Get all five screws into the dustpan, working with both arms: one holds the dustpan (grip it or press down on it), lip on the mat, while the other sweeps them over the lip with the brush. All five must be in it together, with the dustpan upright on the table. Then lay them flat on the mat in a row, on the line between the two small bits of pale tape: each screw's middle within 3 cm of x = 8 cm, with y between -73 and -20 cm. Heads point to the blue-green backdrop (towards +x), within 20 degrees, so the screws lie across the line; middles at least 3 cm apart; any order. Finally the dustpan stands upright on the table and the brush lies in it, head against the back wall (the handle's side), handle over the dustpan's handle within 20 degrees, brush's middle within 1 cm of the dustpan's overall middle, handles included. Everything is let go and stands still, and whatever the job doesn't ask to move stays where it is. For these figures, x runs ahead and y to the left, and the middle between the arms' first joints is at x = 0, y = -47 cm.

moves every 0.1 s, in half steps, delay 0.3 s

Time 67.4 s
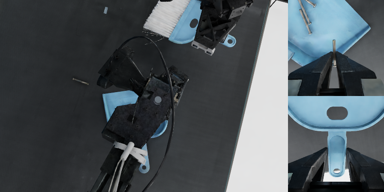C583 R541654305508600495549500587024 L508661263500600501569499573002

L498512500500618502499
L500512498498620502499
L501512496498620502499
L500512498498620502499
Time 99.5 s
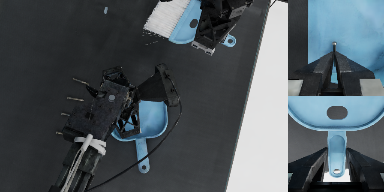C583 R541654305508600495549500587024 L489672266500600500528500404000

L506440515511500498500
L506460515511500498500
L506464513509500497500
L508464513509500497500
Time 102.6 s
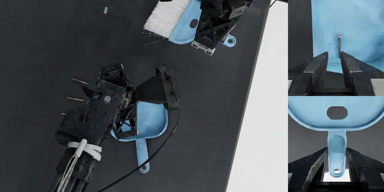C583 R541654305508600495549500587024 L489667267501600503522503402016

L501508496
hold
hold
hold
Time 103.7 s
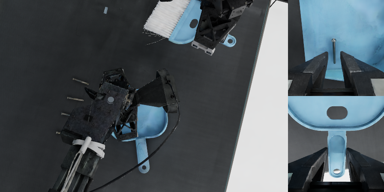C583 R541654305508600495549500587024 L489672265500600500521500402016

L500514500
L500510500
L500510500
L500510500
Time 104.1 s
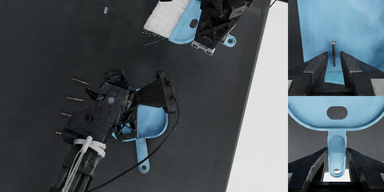C583 R541654305508600495549500587024 L489673265500600500521500402016

L500510500
L500510500
L500510500
L500510500
L500506500
L500502500
L500502500500498500484
L500502500500498500484
L498502502500498500494
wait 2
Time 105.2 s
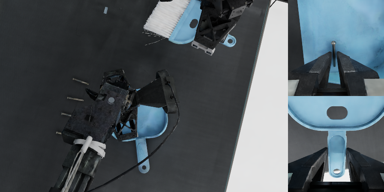C583 R541654305508600495549500587024 L489673265500600500521500402004

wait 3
L500484500
L500466500
L500436500
L501408506
L504414513509500497498
L504438513509500495498
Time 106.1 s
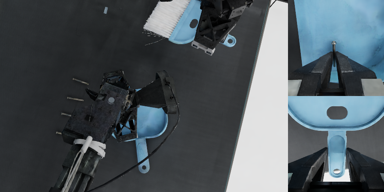C583 R541654305508600495549500587024 L488673263499600497521498402002

L504460511509500497498
L504464513509500497498
L504464513509500497498
L504464511507500497498
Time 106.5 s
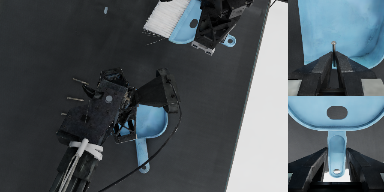C583 R541654305508600495549500587024 L488667263498600496521497402002

L505470509507500497498
L501484506
L501492504
hold
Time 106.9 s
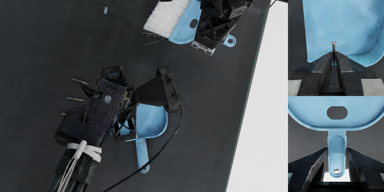C583 R541654305508600495549500587024 L489664264499600498521499402002

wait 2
L500500500500452500498
L500500500500406500498
L500500500500380500498
L500500500500376500498
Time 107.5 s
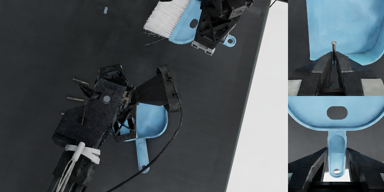C583 R541654305508600495549500587024 L489662264499600500526500403002

L498500500500376500498
L500500500500376500498
L500500500500376500498
L498502500500376500498
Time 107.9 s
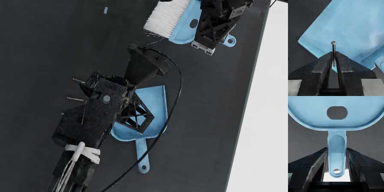C583 R541654305508600495549500587024 L488662264500600500585500447002

L474502486500406500498
L450504468498436502498
L430508454498452502498
L423512449498454502498
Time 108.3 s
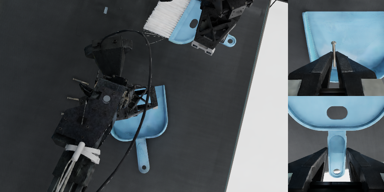C583 R541654305508600495549500587024 L489662264500600501598499522002

L423516447496454501498
L424516445496454501498
L426520444495454503498
L426518444495454503498
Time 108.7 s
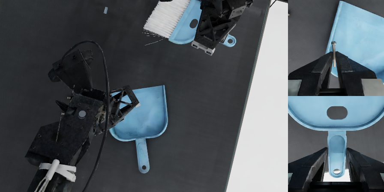C583 R541654305508600495549500587024 L479661257501600502585498552002

L426520442493456503498
L426520442494456501498
L425522439494456501498
L425522437494454501498
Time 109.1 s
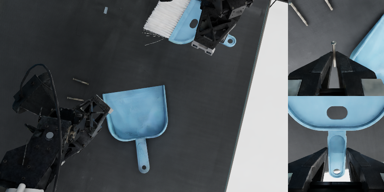C583 R541654305508600495549500587024 L468661250501600503567497574002

L427522438494454501498
L429524438493454503498
L453554454491470503498
L474582470491488503498
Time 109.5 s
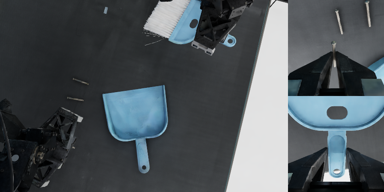C583 R541654305508600495549500587024 L456661242501600503543497590002

L491574478492498501498
L496566475490500500498
L496560475488502502498
L496552473488500502498
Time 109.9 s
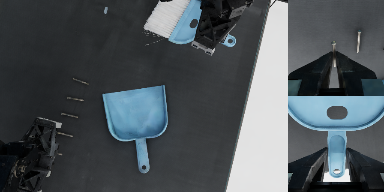C583 R541654305508600495549500587024 L449665238500600505528495596002

L496542473488502502498
L496534475488502502515
L494532475488502502515
L496534473488500502511
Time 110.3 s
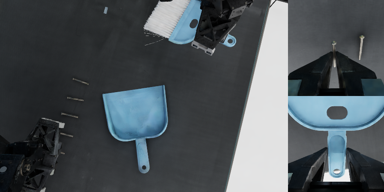C583 R541654305508600495549500587024 L449669238501600506528494596002

L496534475488500502500
L497524479492502501500
L498514488
L497508491
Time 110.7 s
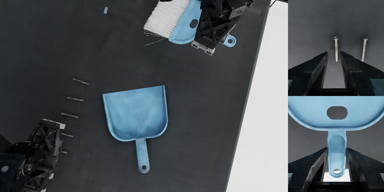C583 R541654305508600495549500587024 L449671237500600504528496596016

L499476494
L499446494
L500424500
R487502482498508498490 L489426494
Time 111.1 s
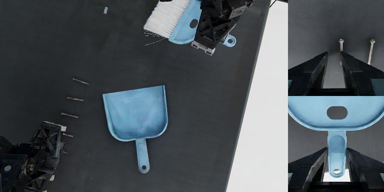C583 R541654305508600495549500587024 L448673235500600501528499596016

R473500463498516498490 L480440483506500499500
R457502442498526498490 L470450463506498499500
R451500427496530497490 L462454445
R450500423496532497490 L461454439
